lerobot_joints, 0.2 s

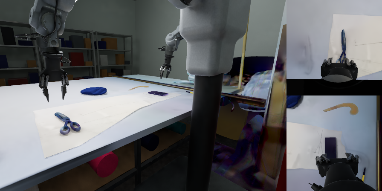R joints 56 45 -115 107 149 -26 37, 471 -224 139, 20 3 -98, 15 -99 0, 88. L joints 84 31 3 -91 -112 25 13, 329 608 139, 20 2 -98, 7 -100 -1, 54. Camera -350 724 297, 73 -64 -24, -66 -75 0
{"right_j1.pos": 56.5, "right_j2.pos": 45.0, "right_j3.pos": -115.1, "right_j4.pos": 107.0, "right_j5.pos": 149.0, "right_j6.pos": -26.0, "right_j7.pos": 36.9, "right_grip.pos": 99, "left_j1.pos": 84.2, "left_j2.pos": 31.5, "left_j3.pos": 3.1, "left_j4.pos": -90.5, "left_j5.pos": -112.0, "left_j6.pos": 25.4, "left_j7.pos": 13.3, "left_grip.pos": 61}

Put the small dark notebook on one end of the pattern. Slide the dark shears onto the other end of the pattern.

{"right_j1.pos": 56.4, "right_j2.pos": 45.0, "right_j3.pos": -115.2, "right_j4.pos": 107.1, "right_j5.pos": 149.1, "right_j6.pos": -26.1, "right_j7.pos": 36.8, "right_grip.pos": 100, "left_j1.pos": 84.2, "left_j2.pos": 31.4, "left_j3.pos": 3.1, "left_j4.pos": -90.6, "left_j5.pos": -111.9, "left_j6.pos": 25.3, "left_j7.pos": 13.4, "left_grip.pos": 61}
